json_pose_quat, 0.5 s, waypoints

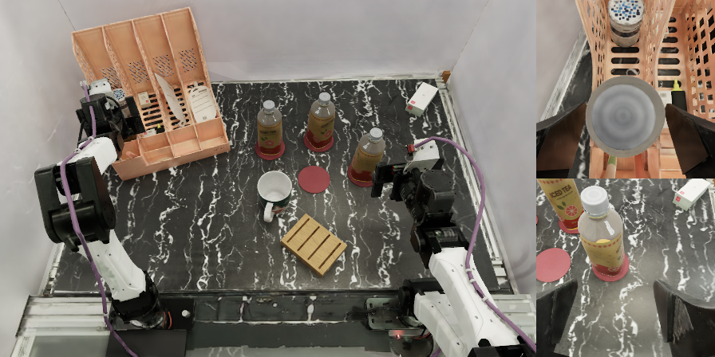R 298 -280 162, 95 9 -29, 10 -99 1, 91. L 491 447 119, 82 28 -49, 32 -95 0, 91. Camera -178 -3 938, 51 3 -86, 0 -100 -3
{"right": {"position": [0.298, -0.280, 0.162], "rotation": [0.028, -0.802, -0.042, -0.596], "gripper": 0.091}, "left": {"position": [0.491, 0.447, 0.119], "rotation": [0.082, -0.853, -0.141, -0.496], "gripper": 0.091}}

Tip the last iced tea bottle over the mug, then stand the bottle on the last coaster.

{"left": {"position": [0.496, 0.449, 0.116], "rotation": [0.083, -0.853, -0.141, -0.496], "gripper": 0.025}}
